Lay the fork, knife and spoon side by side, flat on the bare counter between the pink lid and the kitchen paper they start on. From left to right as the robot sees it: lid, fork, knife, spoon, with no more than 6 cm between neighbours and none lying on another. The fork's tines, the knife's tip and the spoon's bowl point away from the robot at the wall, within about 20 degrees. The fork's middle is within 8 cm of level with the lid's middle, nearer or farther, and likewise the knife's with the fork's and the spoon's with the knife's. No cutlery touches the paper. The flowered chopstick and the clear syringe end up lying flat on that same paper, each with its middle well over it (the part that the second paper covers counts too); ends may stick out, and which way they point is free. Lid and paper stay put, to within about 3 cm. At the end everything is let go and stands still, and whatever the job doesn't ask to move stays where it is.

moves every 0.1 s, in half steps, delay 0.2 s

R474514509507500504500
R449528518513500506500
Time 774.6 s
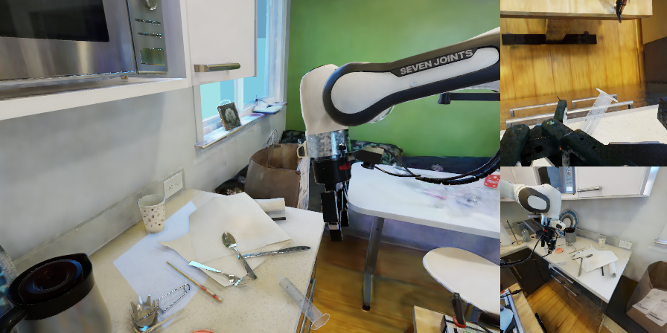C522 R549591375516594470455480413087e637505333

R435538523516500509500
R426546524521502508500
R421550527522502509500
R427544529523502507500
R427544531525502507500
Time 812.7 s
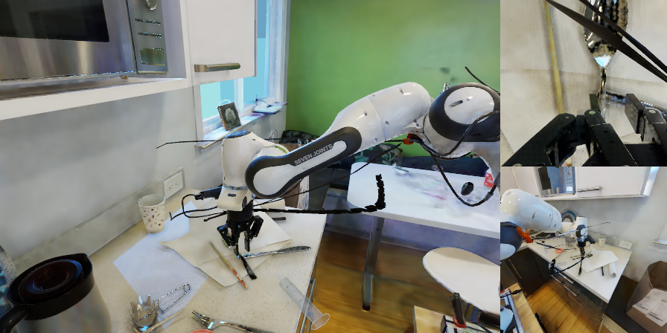C522 R494634420501600498588499547032e603533389

R486510506
R490504505
R494498507
R496496505
R499496502
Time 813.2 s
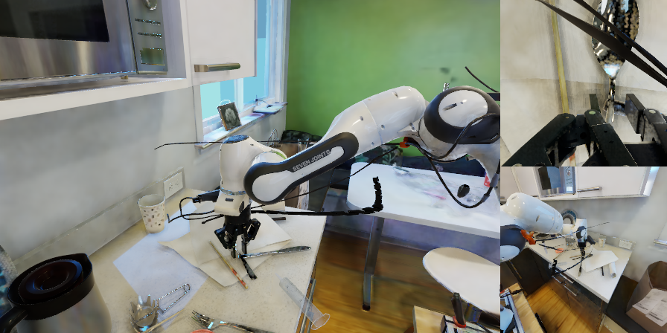C522 R492637421500600500589500547032e602535389

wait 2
R503500497
R503500497
R504500499
R504500499
R504500499
R504500499
R504500499
R504500499498500499468
R504500499498500499468
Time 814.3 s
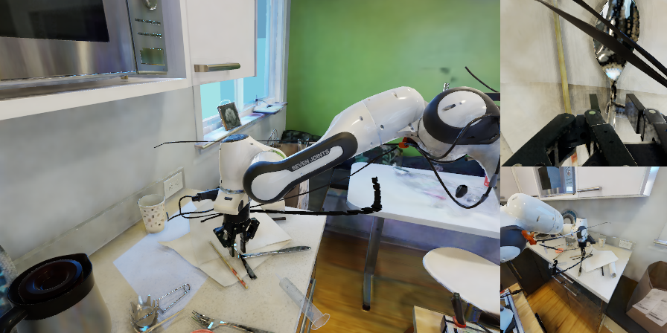C522 R491636421500600500589500546032e601535389

R504500499500500500472
R502500499500500500482
R502500499500500500493
R502500499500500500493
R502500499500500500493
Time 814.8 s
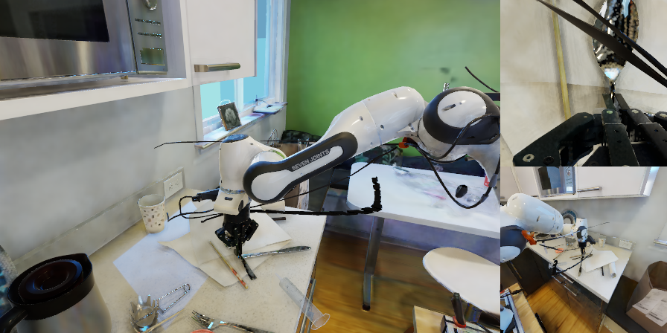C522 R491636421500600500589500546007e601535389

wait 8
R502468499
R502438499
R501414484500482500493
R499398468500466500493
R496410441498454499493
R496432422498448499493
R499460433498460499493
R503478426498458499493
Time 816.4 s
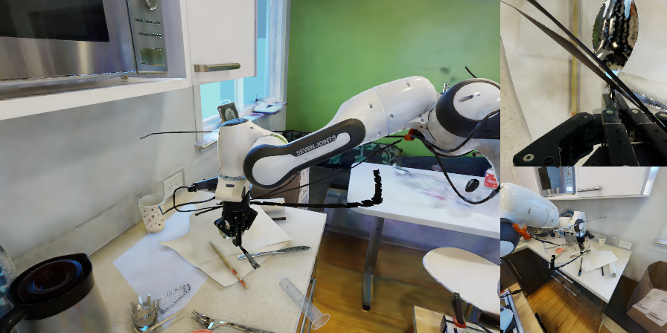C522 R490624416500600501581500559007e604531387

R504488422496456499493
R505490439496464499493
R503488432498460499493
R501486425499456502493
R499486439499464502493
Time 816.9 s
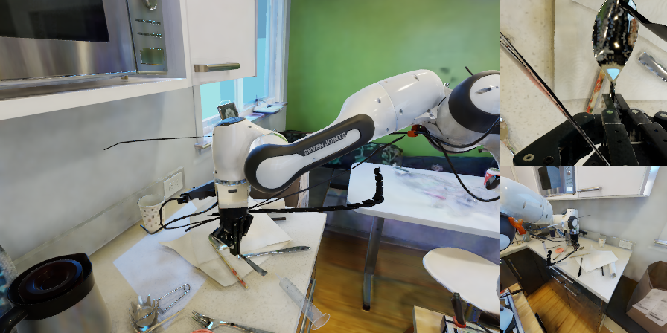C522 R490622402501600500564499577007e605528384

R498488435501460502493
R495492430501456502493
R493492446501462504493e507504510
R491508445501460504493e506518523
R489524451501456504493
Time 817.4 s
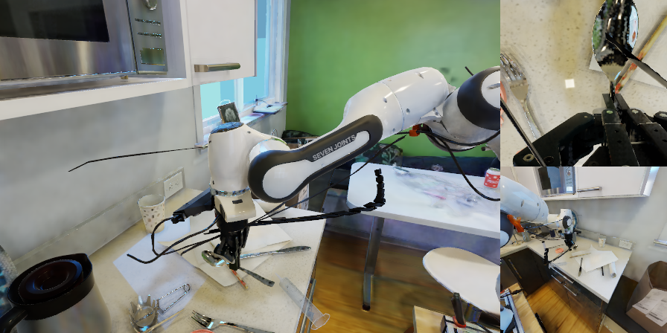C522 R490622388502600499544500590007e605526382

R488526461499462504493
R486536477496474505493
R482538491496486507493e495550553
R478530498496490507493e497552553
R476530497493494508493
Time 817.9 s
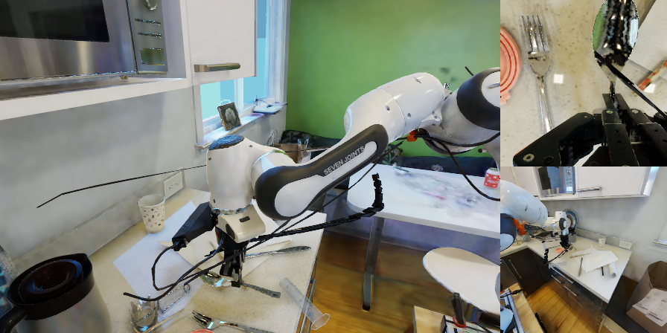C522 R492626380503600502526497596007e605528384

R476526495494500507493
R480522498494502507493
R480518498496502505493e496542536
R479512500498502506493e498540535
R480512498498502506493
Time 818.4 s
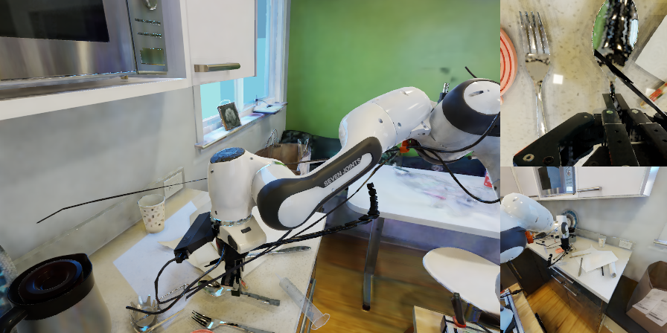C522 R492633380503600501522499598007e605534390

R482512497
R486512498
R486512498
R485508500e498532522
R485504502e498528520
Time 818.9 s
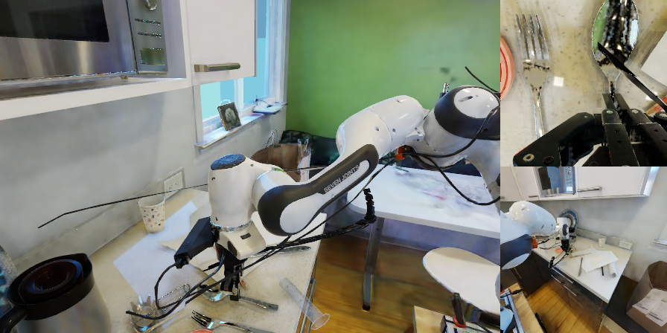C522 R491637380501600500522499598007e605538393

R485502500
R487502500
R487500502
R487500500
R489500501
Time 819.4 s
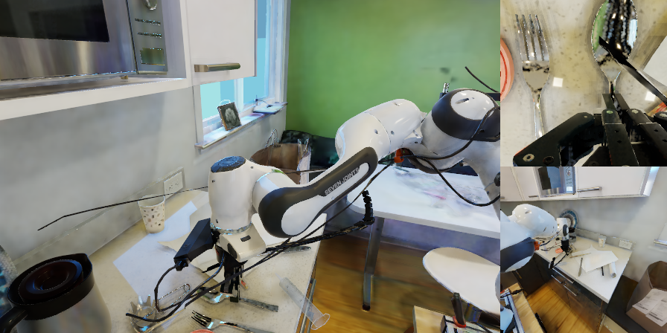C522 R491637380501600501522499598007e605540395

R492500500
R496500501
hold
hold
hold
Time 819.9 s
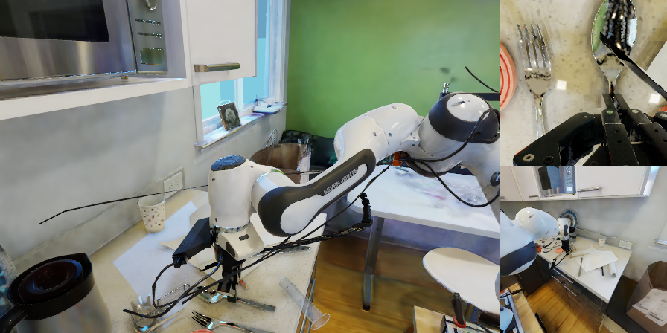C522 R489637380500600499523501597007e605542396

hold
R500500500502500499514
R500500500501500498513
R500498500501500498513
R499496502
R499484504e504508507
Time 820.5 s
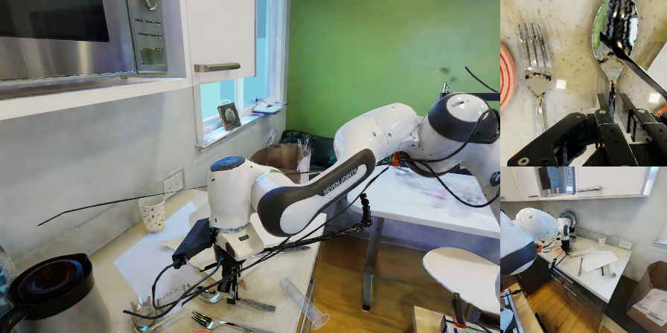C522 R489637380500600499523501597017e605542397

R499472502e508506509
R498454501
R498444499
R515428500499516502500
R532416499498532501500
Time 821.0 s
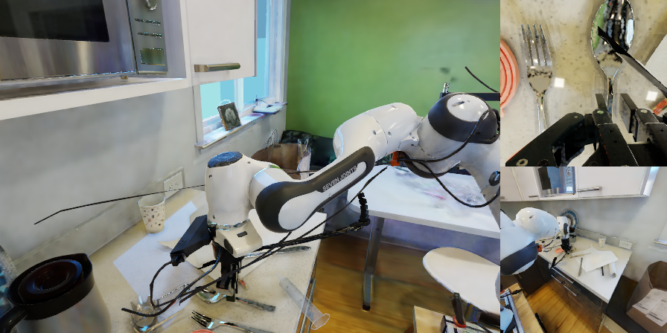C522 R489635380501600500523499597020e604542397

R563426498498544501500e574454490
R590440497498548499500
R585466495498536499500
R596484492499536498500
R601496488499542498500
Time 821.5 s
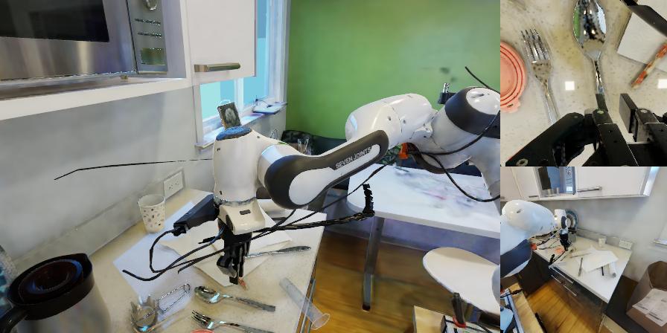C522 R492622380499600500540500592020e610539397

R584498485501534498500
R587500486500536500500
R592502485500540500500
R577502487499534502500
R579504487499534502500
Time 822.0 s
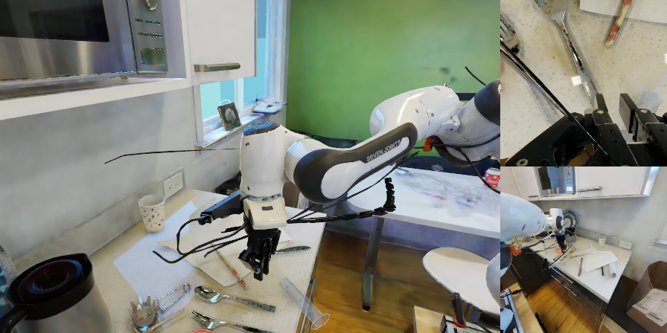C522 R508620380501600500561500579020e625535396

R573508486499534502500e571456456
R571508485499532502500e567460457
R554508485499524502500
R546514486500522500500
R537520486499520502500
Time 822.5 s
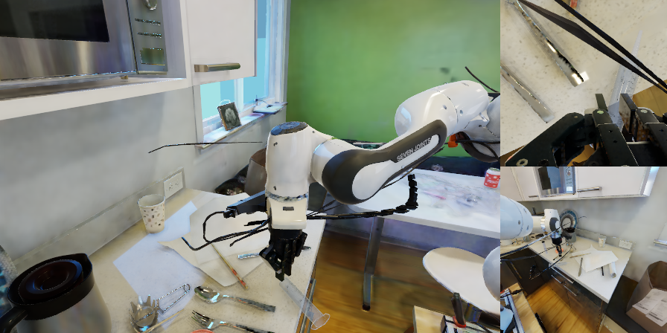C522 R520620380501600500576500565020e637532394

R531522486499520502500
R529520487499518502500
R526516491499516502500
R523514492499514502500
R521514492501512502500
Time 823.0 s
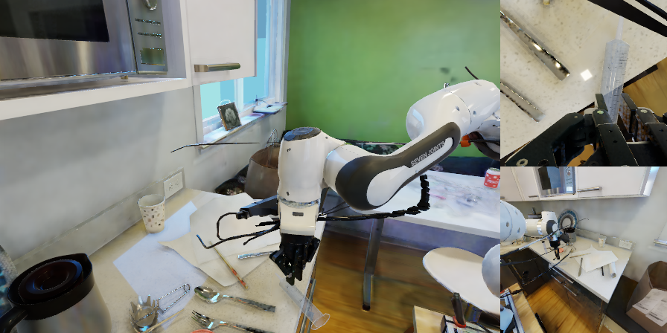C522 R526623379501600500583500556020e642531392

R521514492501512502500
R517512492501510502500
R512508493501506502500
R508506494
R506504495
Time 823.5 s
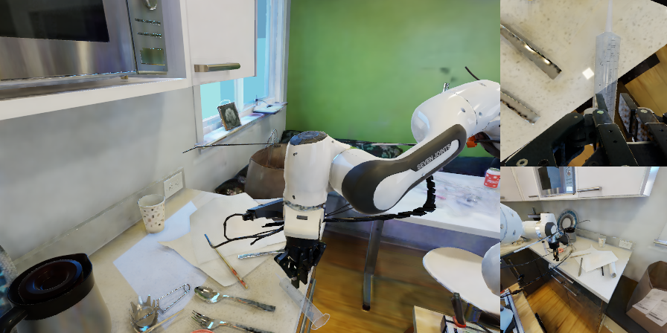C522 R529624378501600499586500551020e645531391

R504504495
R504504495
R506504495
R506502495
hold
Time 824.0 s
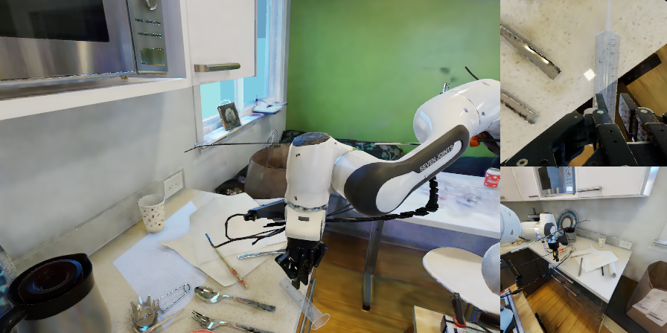C522 R529625378500600500587500550020e645530391

hold
hold
hold
hold
hold
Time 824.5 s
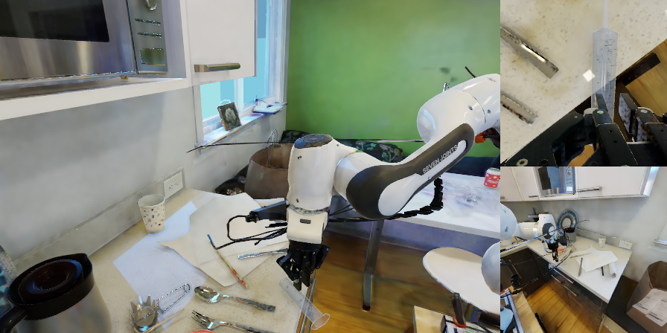C522 R530625378500600501587500549020e645527388

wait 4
R497504503498498499540
R496512505498498499540
R496528505498498499536
R497540503498498499526
R496542501500498500517
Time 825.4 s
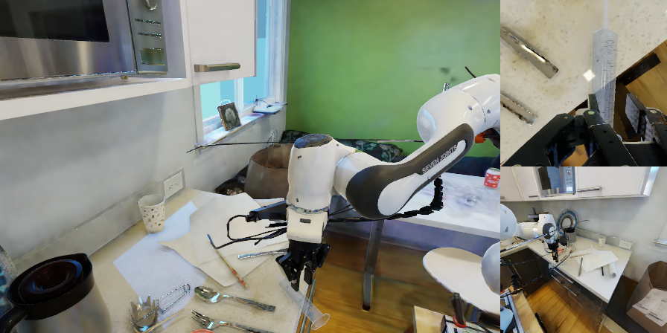C522 R530626378500600500587500549038e645527388

R496542499502498501507
R496540501
R497538503506496500500
R496536505506496500500
R496534505506496500500
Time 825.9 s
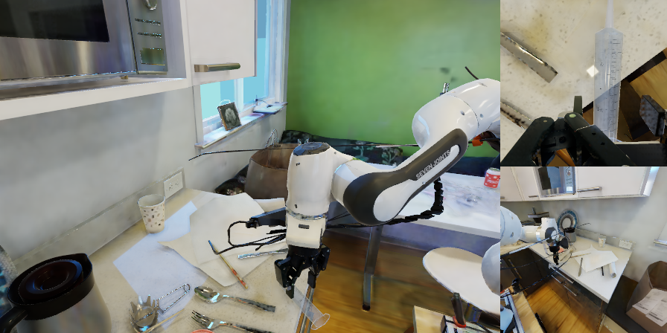C522 R530630378500600497587502548060e644528389

R496534505508496500500
R496532505509498498500
R498526506509498498500
R498522506509498498500
R496516505509498498500
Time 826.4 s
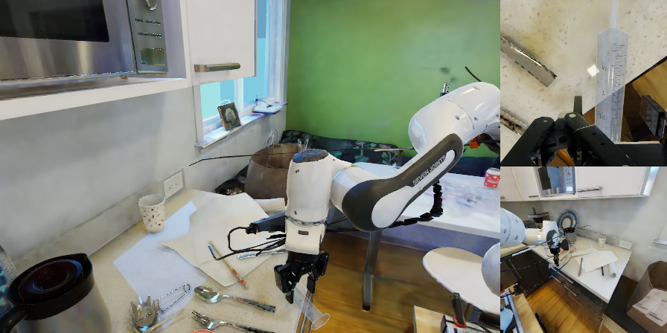C522 R530634378500600496587502549060e643529390

R496516505508498500500
R496516507508498500500
R498516508508498500500
R499514504509500498500
R499508502
hold
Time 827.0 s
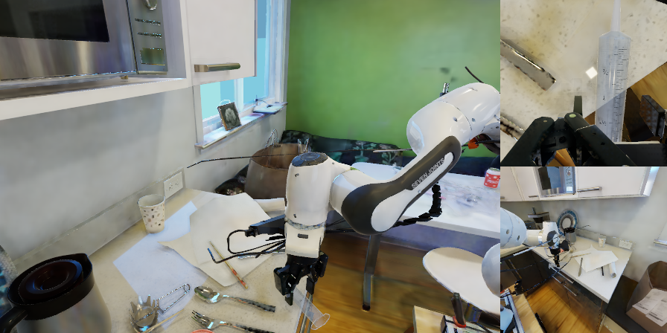C522 R529636378500600497587502550060e642529390

hold
hold
hold
hold
hold
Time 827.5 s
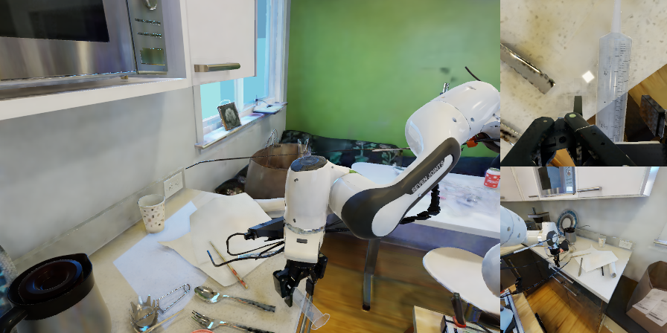C522 R529637378500600501587499550060e640528389

R501498498498500501460
R501498498498500501460
R501500498498500501460
R501500498498500501460
R502500499498500501465
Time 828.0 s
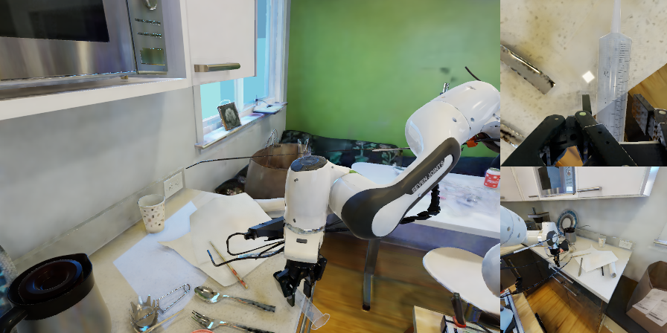C522 R529637378500600501587499550041e640528389

R502500499498500501470
R502500499498500501470
R501500498498498501470
hold
hold
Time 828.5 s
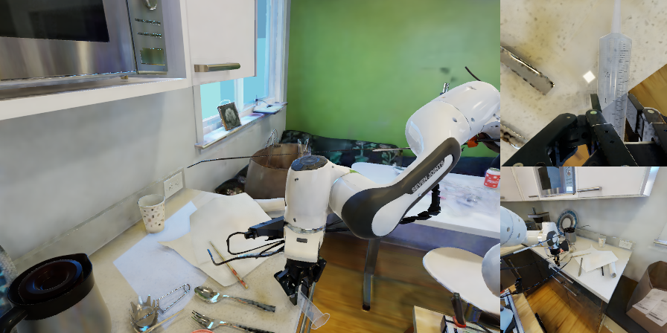C522 R529637379500600500587500549030e640528389

hold
hold
hold
hold
hold
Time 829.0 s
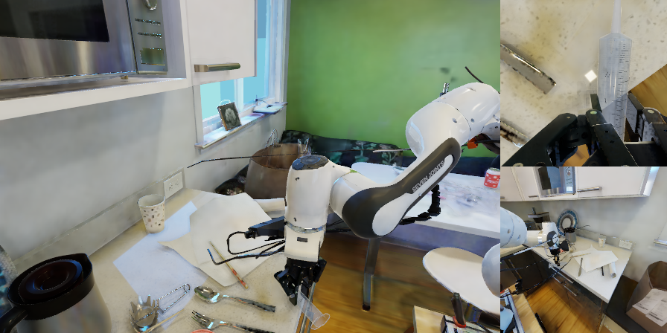C522 R529637378499600500587501549030e641528390

hold
R502470501
R502440501
R500420506501518498490
R499412512499534498490
R487422530499550496490
R480434542499558496490
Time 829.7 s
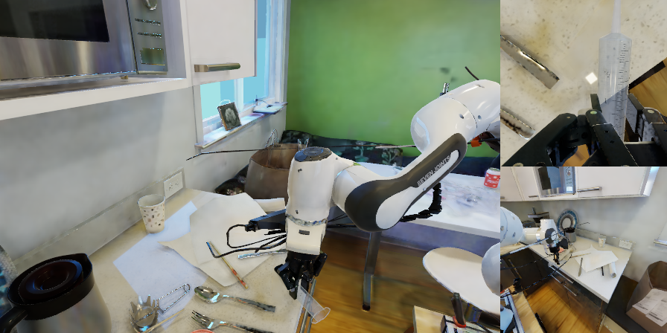C522 R529631379498600501587502548030e643528389

R472452554500562494490
R468462561500562492490
R464476567502564492490
R459482569502564492490
R453486568504564493490
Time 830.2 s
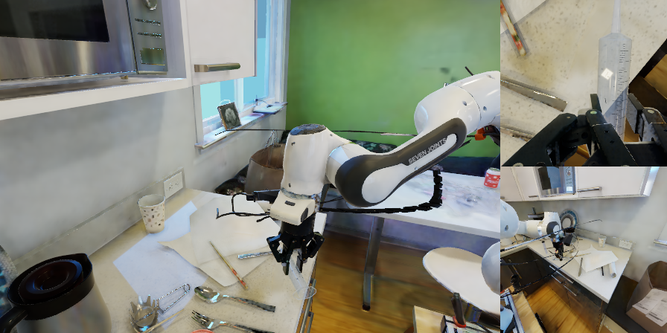C522 R525622387496600499598504519030e644526387

R448486566504564495490
R445484567504564495490
R443482567505564497490
R443480569505564497490
R445480569505564497490
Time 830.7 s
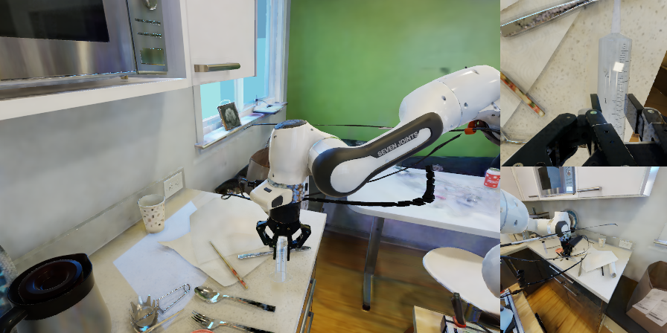C522 R520623400498600499599502484030e635524385

R445478567505564497490
R445476567504564499490
R446476565504564499490
R446476565502564501490
R446476564502562501490
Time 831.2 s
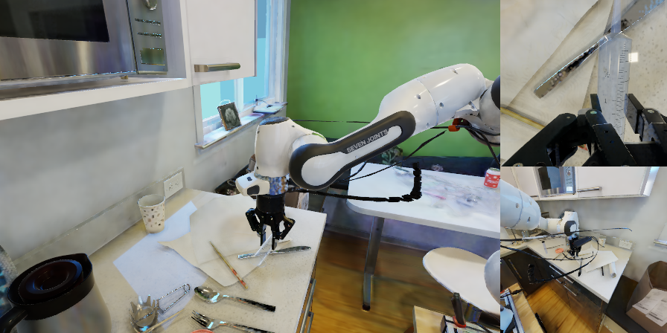C522 R512623413499600501587502450030e625524385

R449478562500562500490
R448484558500564500490
R449492554498564499490
R454510543496562499490
R460522530494558500490
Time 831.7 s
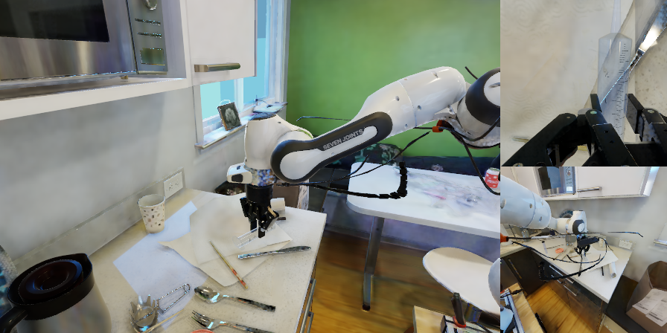C522 R505623428498600505564505423030e617526387

R468522516494546498490e454522508
R476522505494532498490e463518504
R478518498496520499490
R479514494496514501490
R479510492498510501490
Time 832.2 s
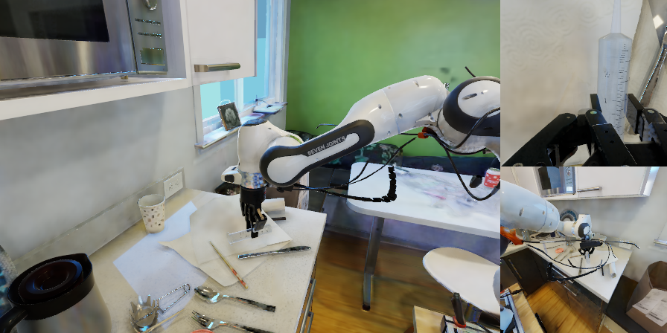C522 R502629434499600505542505409030e610531389

R479510492498510501490
R479510492498510501490
R481510493498508501490
R481510494499508502490
R483506495499508502490
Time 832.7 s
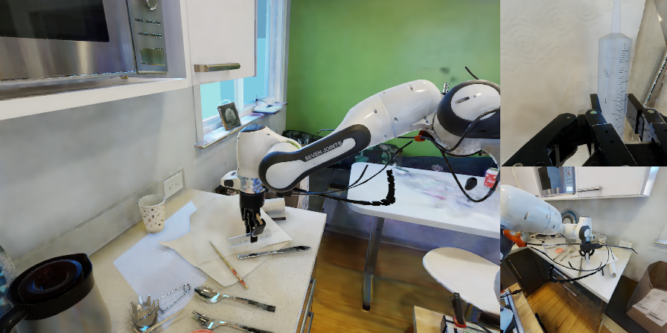C522 R501632434499600504540504409030e609532390

R483500495500508500490
R485496496500508500490
R483494495502506501490
R483492495502506501490
R483492495502506501490
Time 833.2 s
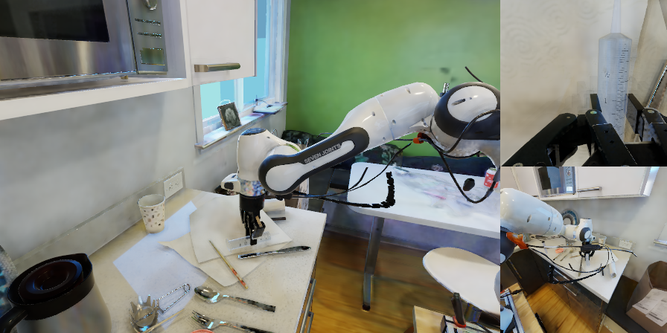C522 R501635434499600502540503408030e609533391

R487492496502506499490
R492494500
R498494501
R503496503
R508496502
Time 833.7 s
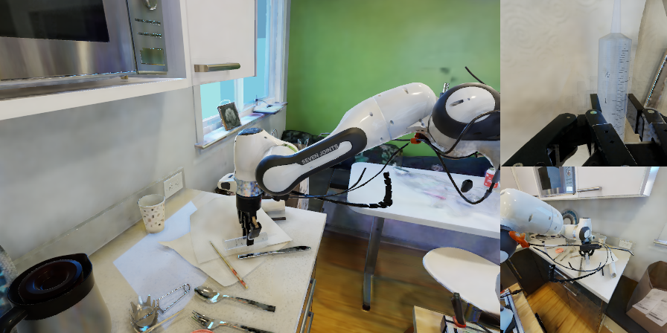C522 R498634433498600503538504407030e607533391

R508498500
R507498498
R507498498
R505498497
R504498499
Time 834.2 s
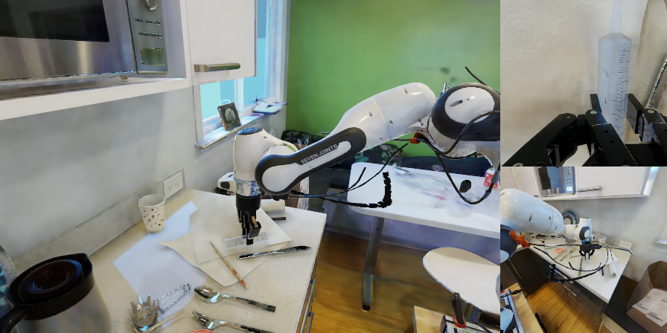C522 R498634433498600504537504407030e607533390

R502496499
hold
hold
hold
hold
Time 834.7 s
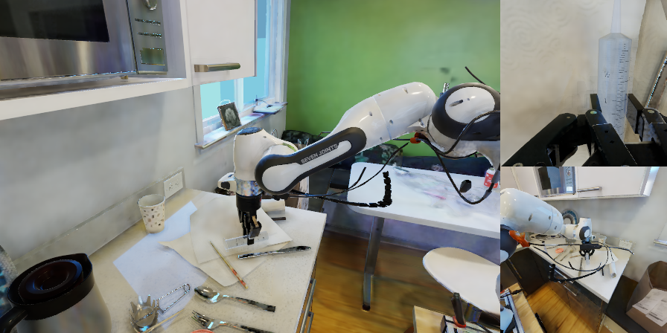C522 R499634434499600504537504407030e607533390

hold
hold
R501502498498500501516
R501502498498500501516
R501500498498500501516
R501498498498500501509
